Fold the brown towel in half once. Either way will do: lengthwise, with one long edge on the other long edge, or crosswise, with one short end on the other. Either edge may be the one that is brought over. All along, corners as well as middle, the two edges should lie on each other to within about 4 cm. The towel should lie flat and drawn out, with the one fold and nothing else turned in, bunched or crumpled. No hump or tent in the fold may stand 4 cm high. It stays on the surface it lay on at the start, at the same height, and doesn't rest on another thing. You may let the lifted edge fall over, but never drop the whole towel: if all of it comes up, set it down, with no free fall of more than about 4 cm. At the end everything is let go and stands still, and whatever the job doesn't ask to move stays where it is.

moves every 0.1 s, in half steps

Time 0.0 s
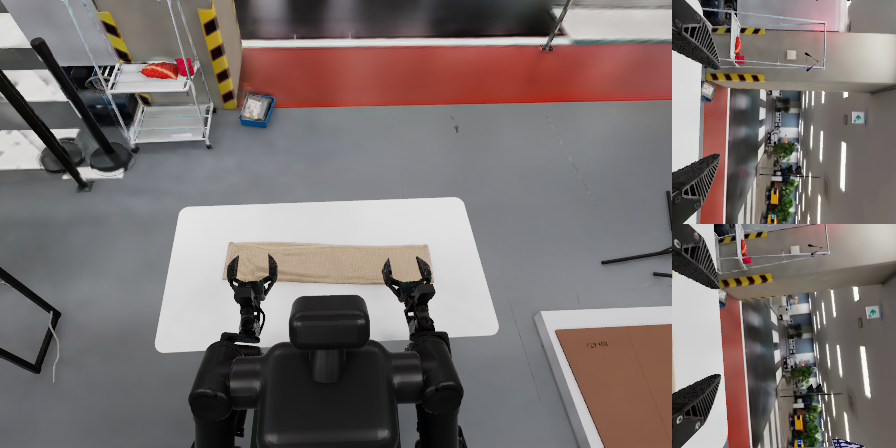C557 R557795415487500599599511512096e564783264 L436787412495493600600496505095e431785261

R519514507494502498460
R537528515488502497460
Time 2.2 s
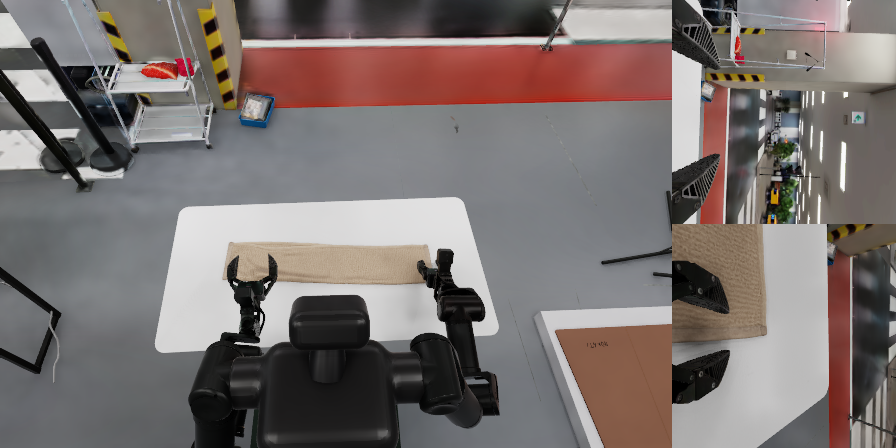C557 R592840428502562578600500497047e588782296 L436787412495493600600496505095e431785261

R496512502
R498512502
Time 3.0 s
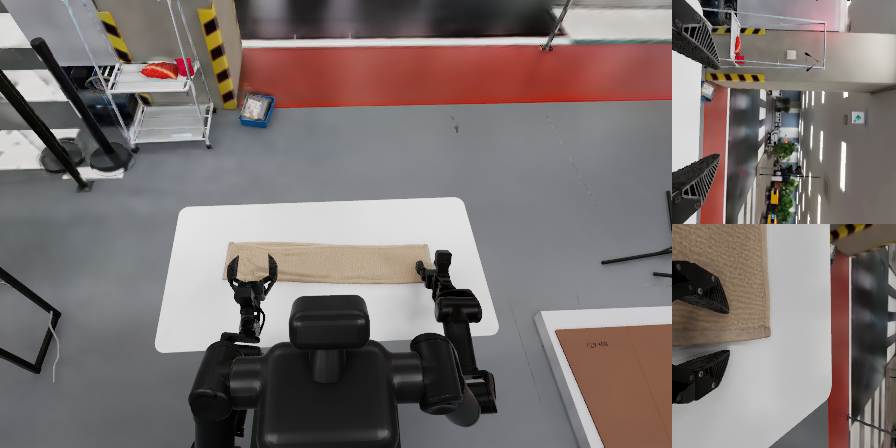C557 R591843430502561579600500497047e587783296 L436787412495493600600496505095e431785261

R500500500500500500500
R500500500
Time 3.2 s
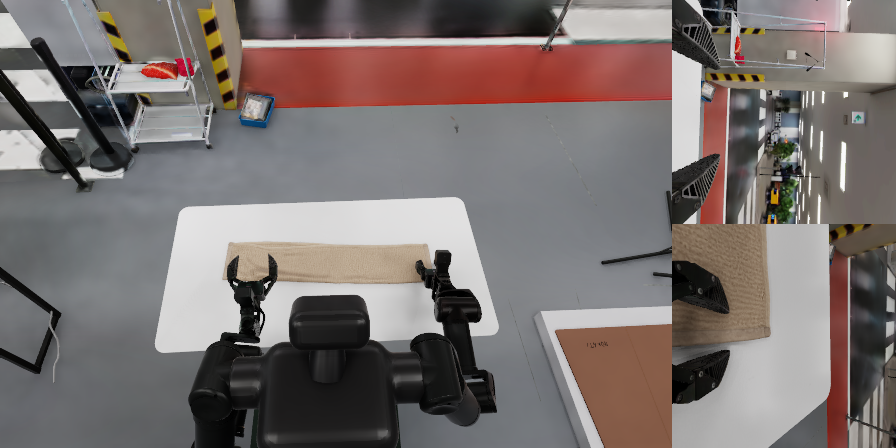C557 R591843430502561579600500497047e587783297 L436787412495493600600496505095e431785261

hold
hold
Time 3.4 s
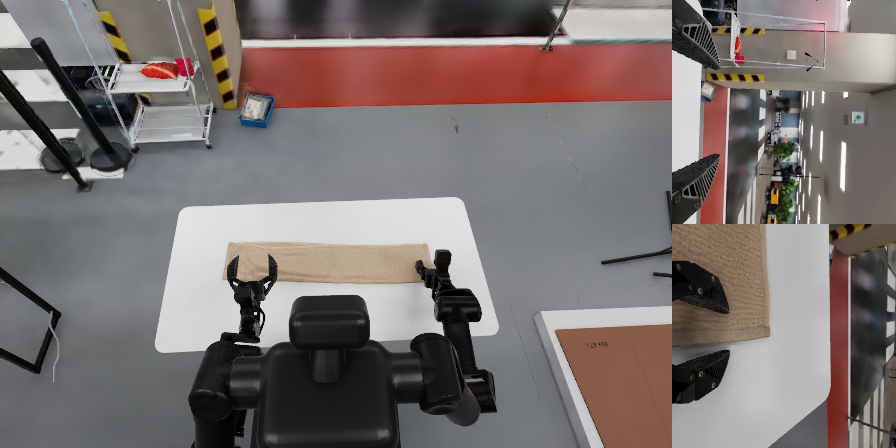C557 R591843430502561579600500497047e587783297 L436787412495493600600496505095e431785261

hold
hold
R500502498500500500460
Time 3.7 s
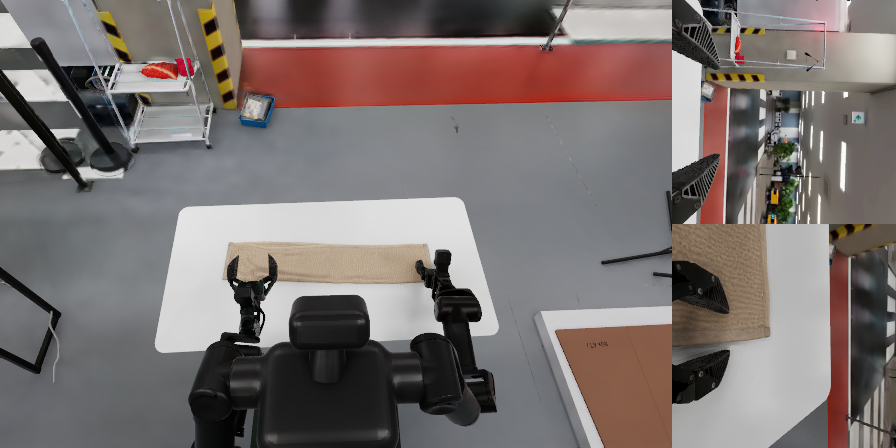C557 R591843430502561579600500497043e587783297 L436787412495493600600496505095e431785261

R500502498500500500460
R502504498500500500462
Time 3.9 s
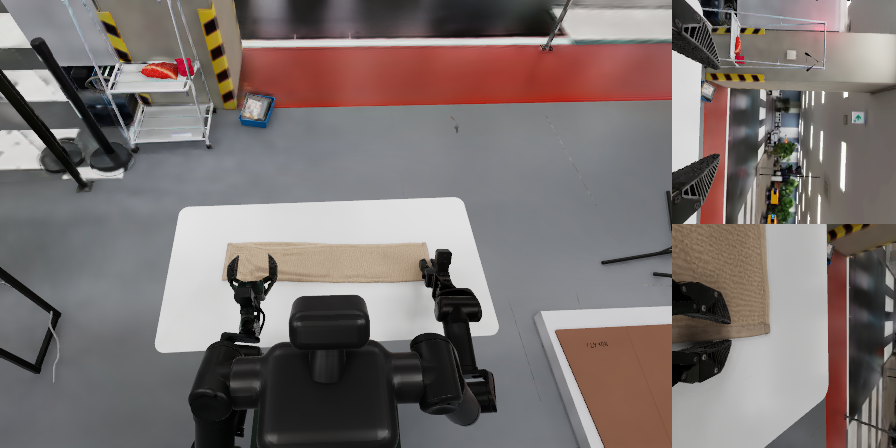C557 R592842431502560580600500497015e587783297 L436787412495493600600496505095e431785261

R498508494498500500480
R498508494498500500491
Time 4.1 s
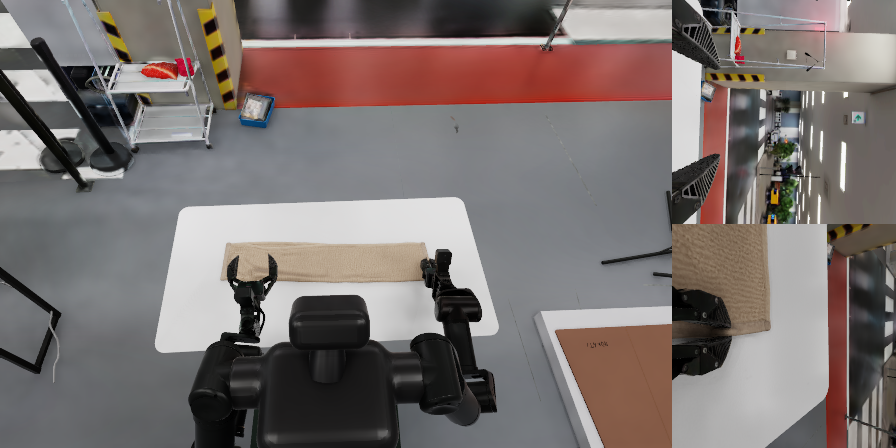C557 R592842431502561580600500497010e587783297 L436787412495493600600496505095e431785261

R498506496498500500491
R498506496500500500491
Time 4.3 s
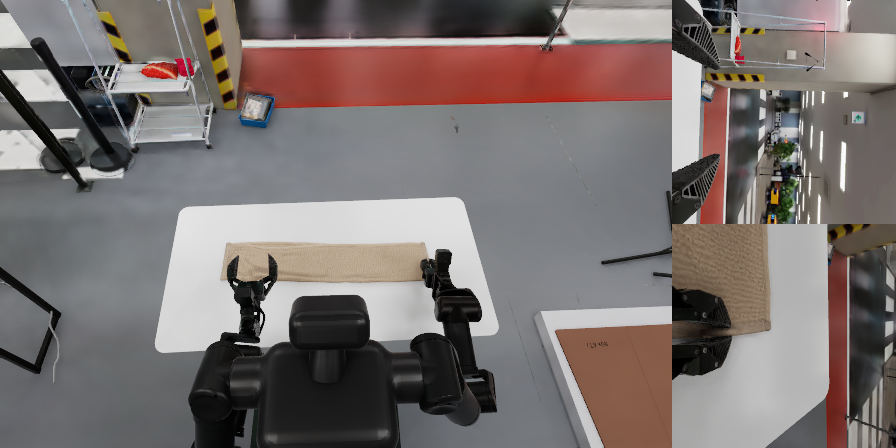C557 R592842431502561580600500497010e587783297 L436787412495493600600496505095e431785261

R502478496498500500491
R504450496
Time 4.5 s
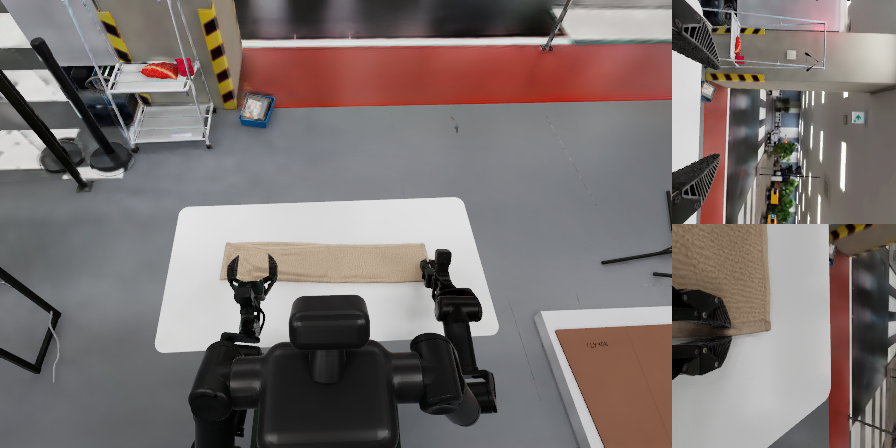C557 R591841429502562578600500497010e588783297 L436787412495493600600496505095e431785261

R516398503
R525358510504500500492
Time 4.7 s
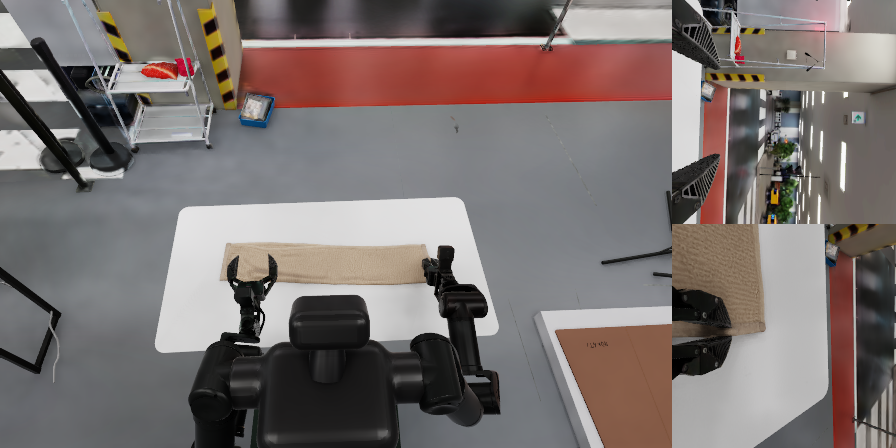C557 R592833428501564577600501498010e590781297 L436787412495493600600496505095e431785261

R535338515506500498492
R539336517508500497492
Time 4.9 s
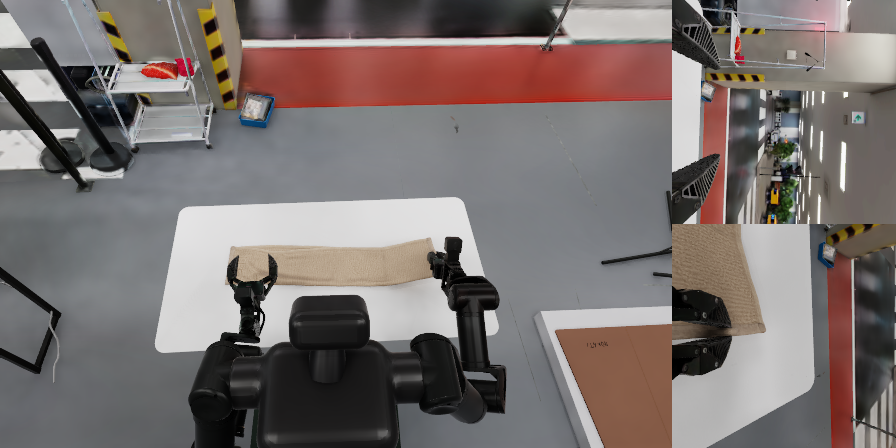C557 R594820428501565576600501498009e593779299 L436787412495493600600496505095e431785261

R541336517508502497492
R545336515508502497492
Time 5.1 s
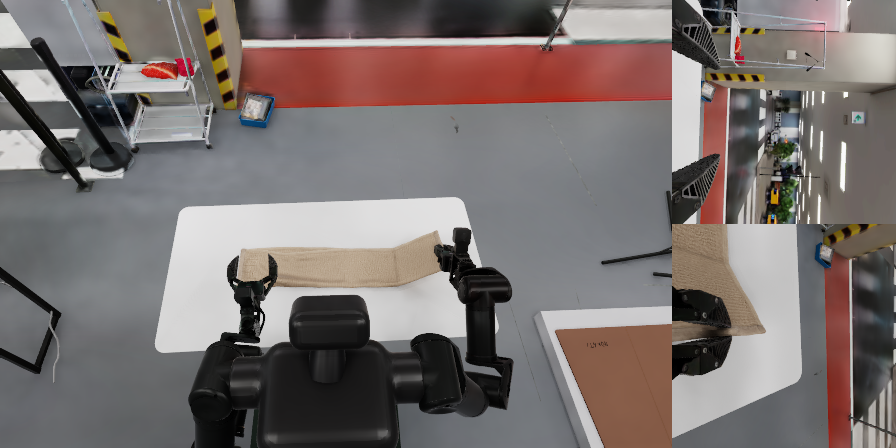C557 R597810428501565576600501498009e595778302 L436787412495493600600496505095e431785261

R547334516510502497492
R555336516510502497492
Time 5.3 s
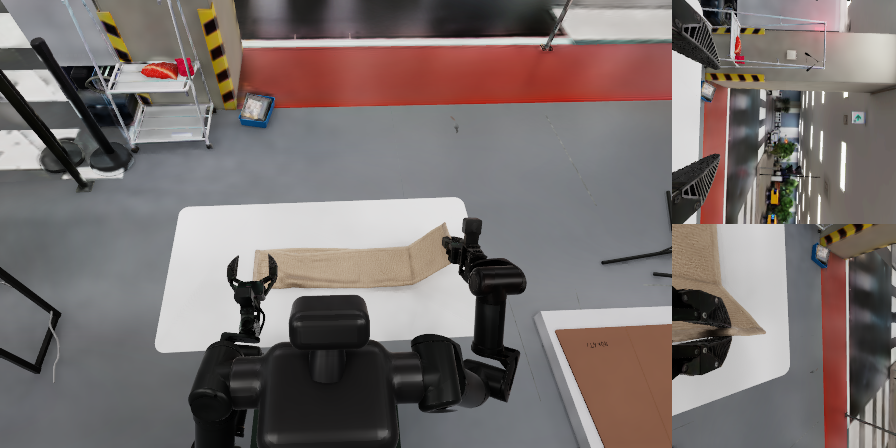C557 R601793428501565576600501498009e598774310 L436787412495493600600496505095e431785261

R555338514508502499492e563428557
R559340512508502499492e589398535
